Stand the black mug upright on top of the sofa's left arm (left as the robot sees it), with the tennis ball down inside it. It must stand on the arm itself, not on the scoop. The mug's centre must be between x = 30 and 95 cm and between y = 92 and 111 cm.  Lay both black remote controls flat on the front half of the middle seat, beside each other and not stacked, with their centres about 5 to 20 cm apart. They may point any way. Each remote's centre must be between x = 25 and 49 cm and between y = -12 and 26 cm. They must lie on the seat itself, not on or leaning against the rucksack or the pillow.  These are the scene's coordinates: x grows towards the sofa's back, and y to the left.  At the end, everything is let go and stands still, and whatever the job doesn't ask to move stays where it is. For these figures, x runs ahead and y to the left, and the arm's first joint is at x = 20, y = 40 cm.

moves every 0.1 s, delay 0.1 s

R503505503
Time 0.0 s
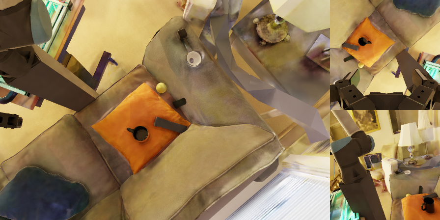C580 R419610261500600503400500506085

R507509505
R515520512
R520527516500501500500
R528540524500502500500
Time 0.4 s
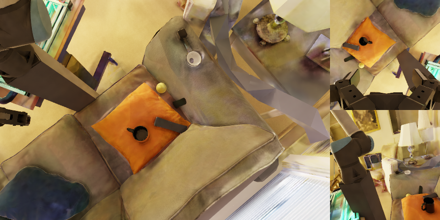C580 R423616264501600502400500507085

R533547528500503500500
R539555533501504500500
R541557534501504500500
R541558535501504501500
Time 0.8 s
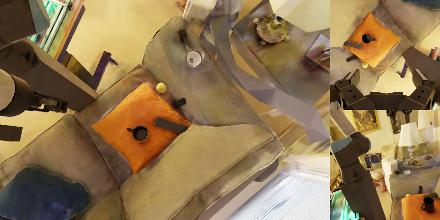C580 R436633275501600502401501511085

R541558535500504501500
R541558535500505501500
R541559535500506500500
R540559536501506500500
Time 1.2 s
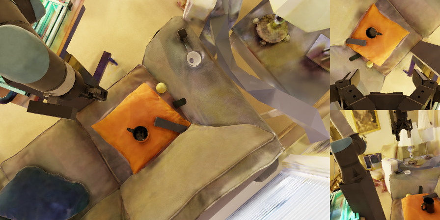C580 R452654287501600501402501517085

R540559536501506501500
R539559536501506501500
R538560535500506501500
R536561534500506501500
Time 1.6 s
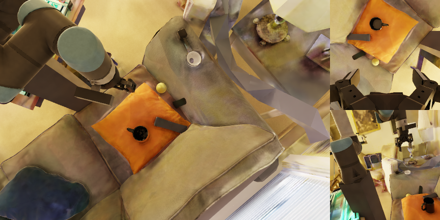C580 R467675299501600502403501525085

R535563533500506501500
R532564532500506501500
R530566531500506500500
R528567529500507501500
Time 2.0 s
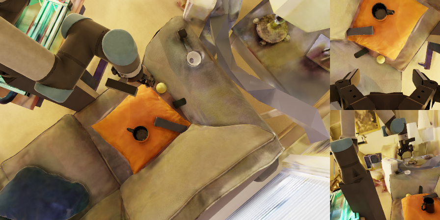C580 R479698311501600501405500532085

R526569528500507501500
R523570527500506501500
R521571527500506500500
R518572525500506500500
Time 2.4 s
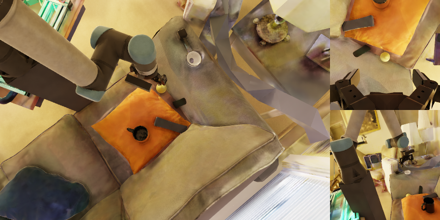C580 R489723320501600501408500540085

R516573524500506501500
R513575522500506501500
R511575521500506501500
R507576519500505501500
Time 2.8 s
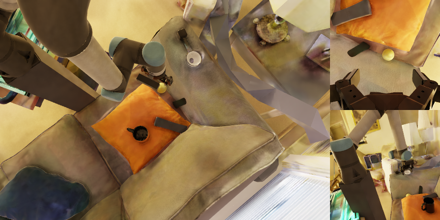C580 R495750328501600501412500547085

R506576518500504501500
R503578517500504501500
R501578516499504500500
R500574515499504500500
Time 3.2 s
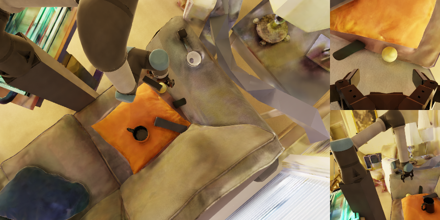C580 R498777334500600500415500552085

R499570514500503501500
R498559512
R498550510500502501500
R497533507
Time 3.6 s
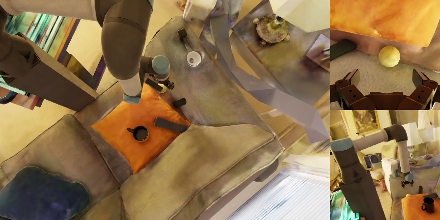C580 R498799338500600500416500555085

R497524506
R497511503
R497506503
R496502501
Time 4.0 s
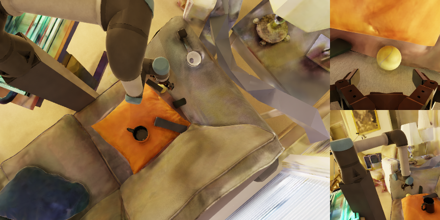C580 R499805339501600500417501555085

R496502501
R496502501
R497501501
R497501501
R498501501
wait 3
R499506500
R498513501
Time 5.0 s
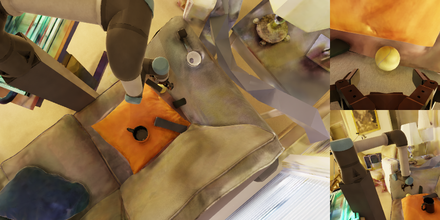C580 R498806339500600500417500555085

R497527501
R498536501
R499540500
R500538500
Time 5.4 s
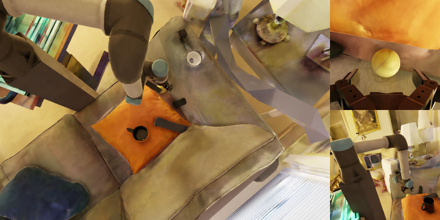C580 R497817340500600500417500555085

R500528500
R500519500
R500508500500500500495
R501503500500500500495
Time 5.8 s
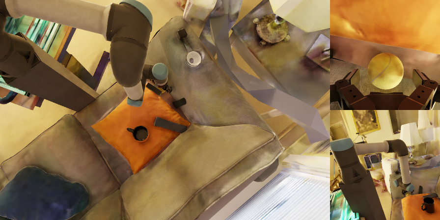C580 R497825340500600500417500555084

R501500500500500500490
R501500500500500500495
R501499500500500500491
R501499500500500500495
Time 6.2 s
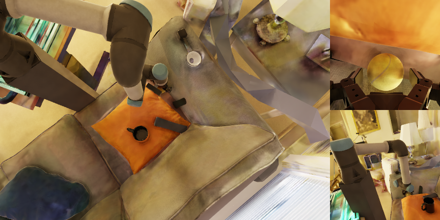C580 R497825340500600500417500555074

R501499500500500500491
R501499500500500499495
R501496500500500499460
R501494500500500500460
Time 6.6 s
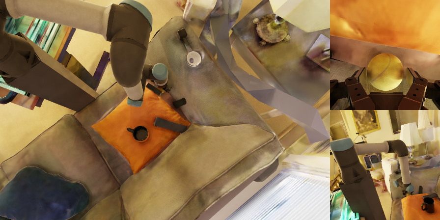C580 R497825340500600500417500555063

R501490500500500500460
R501487500500500500460
R501490499500500500460
R502495499500500500460
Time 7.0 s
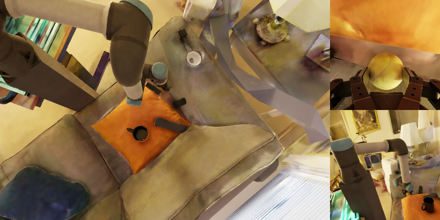C580 R496822340500600500417500555056

R502498499
R502498499
R502498499
R502499499
R502499500
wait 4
R501494499
R500487498
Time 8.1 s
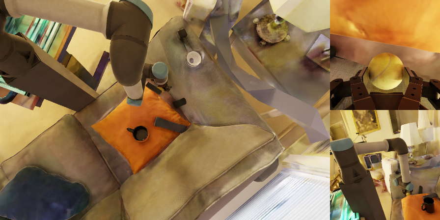C580 R497821340500600500417500555056

R499473497500498500490
R499464496
R498449492500496500490
R497440488500495500490
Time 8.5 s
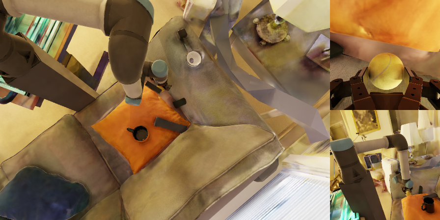C580 R496809339500600500415500553056

R493432479500493500490
R491431473500492499490
R487433464500491499490
R485436460500491500490
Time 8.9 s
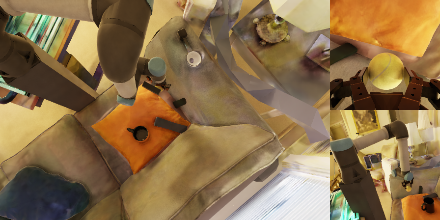C580 R493784330500600500410500545056

R483442453500491500490
R481446450500491500490
R478459442500491500490
R476468436500491500490
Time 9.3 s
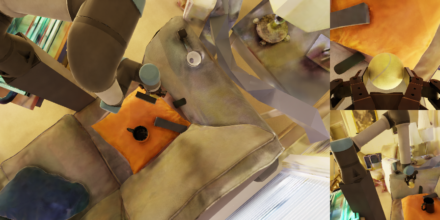C580 R487764311500600500406500534056

R475484434500492500490
R475492436500494500490
R479502447500496501490
R482504456500497501490
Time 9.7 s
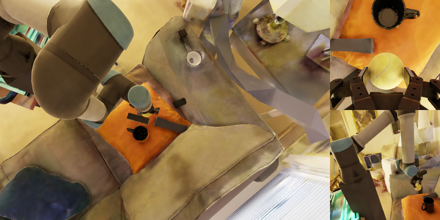C580 R479760288500600500403500526056

R488505471
R491505480
R495504492
R496504498
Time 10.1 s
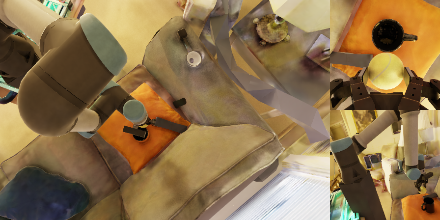C580 R476761279500600499403500524056

R497503502
R497503502
R497503501
R497503501
R498502501
hold
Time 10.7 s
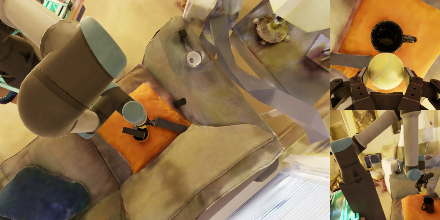C580 R476761279500600500403500524056

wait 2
R498501495
R497502490
R493505477500504500490
R491507469500506500490
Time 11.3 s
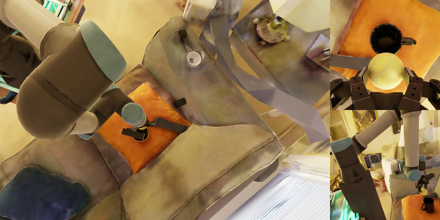C580 R474762276500600500403500525056

R491515469500506500490
R493521475
R496526486
R498526493
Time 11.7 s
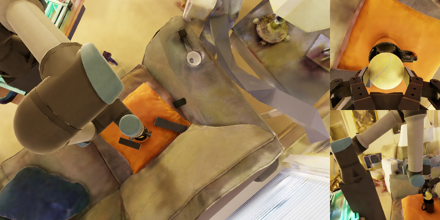C580 R472769266500600500405500530056

R500521499
R500516499
R501512499
R501513499
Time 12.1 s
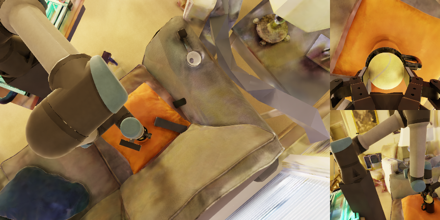C580 R472776266500600500405500530056

R501512499
R500511500
R500506500
R501503499
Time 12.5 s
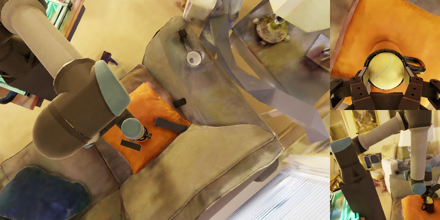C580 R471780266500600500405500530056

hold
hold
hold
hold
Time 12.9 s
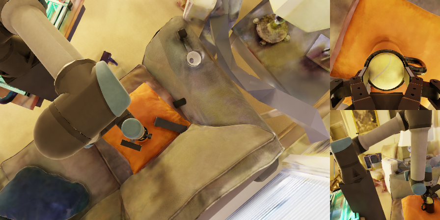C580 R472780266500600500405500530056

R500500500500500500515
R500500500500500500515
R500500500500500500515
R500500500500500500510
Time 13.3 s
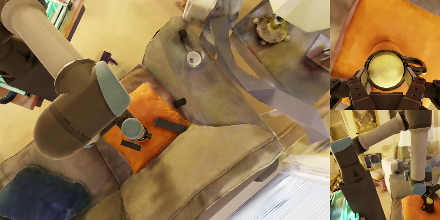C580 R472780266500600500405500530071

hold
hold
hold
hold
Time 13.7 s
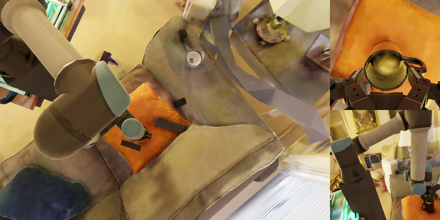C580 R472780266500600500405500530071

R506499498501500500486
R512497496501500500486
R522498493500500499465
R527500491499500499477
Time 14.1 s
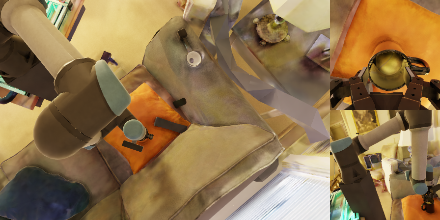C580 R475779265500600501405499530055

R521510492499500499477
R511520497500500500493
R502521500
R502516501
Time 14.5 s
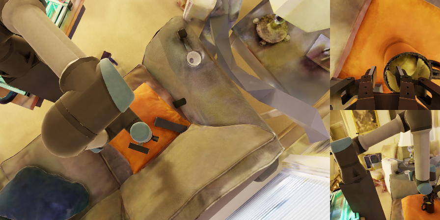C580 R480785263500600500405500530032

R501508501500500500493
R501504500500500500493
R501500500500500500488
R500499500500500500495
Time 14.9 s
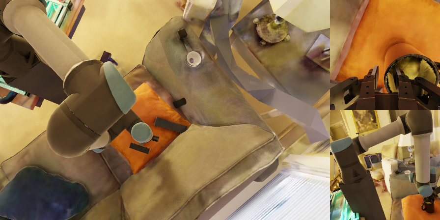C580 R480787263500600500405500530025

R500499501500500500489
R501499500500500500494
R501496500500500500480
R501494499500500500486
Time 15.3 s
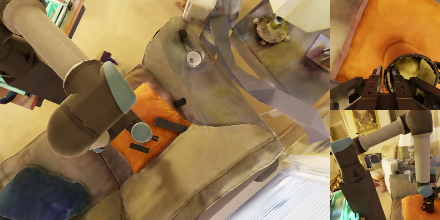C580 R480787263500600500405500530013

R501489500500500500487
R501487499500500500494
R501489499500500500494
R501494499500500499494
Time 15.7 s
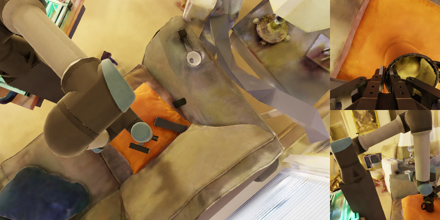C580 R480784263500600500405500530006

R501497499
R501497499
R501498498
R501498498
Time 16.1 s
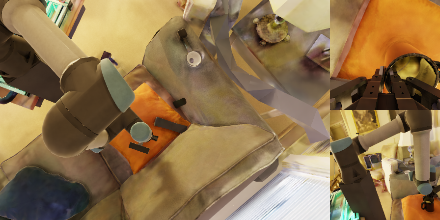C580 R480783263500600500405500530006

R501498499
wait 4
R500494500
R500488500
R502475500500502500494
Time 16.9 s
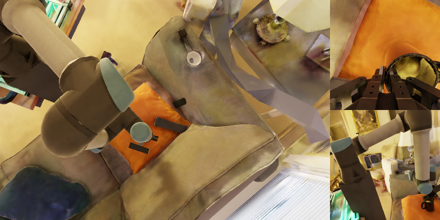C580 R480781263501600500405500530006

R504466501
R513453507500504500494
R521447513500504500494
R537448522500507501494
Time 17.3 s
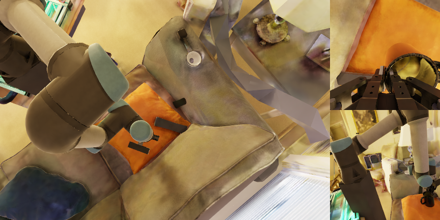C580 R484766265501600500406501535006

R546453527500507501494
R556461533500509500494
R558465534500509500494
R561470535500509500494
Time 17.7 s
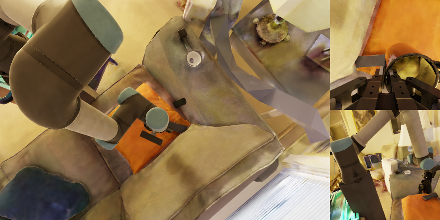C580 R503750276500600500410500544006

R561472535500509500494
R562477536500509500494
R564480537500510500494
R565485538500509500494
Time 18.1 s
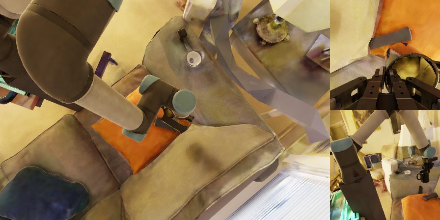C580 R525741289500600500416500554006

R564490539500509500494
R564496539500508500494
R564499539500508501494
R559503537500506501494
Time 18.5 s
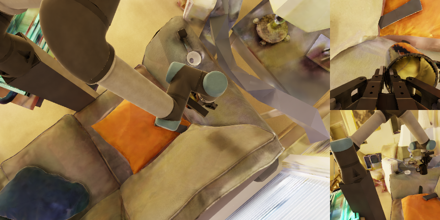C580 R549737302501600500423501563006

R553506535500505501494
R543511528
R536513523
R525522518
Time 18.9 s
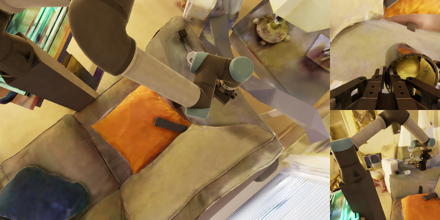C580 R567739313501600500425501567006

R521528516
R513532511
R509530509
R503523505
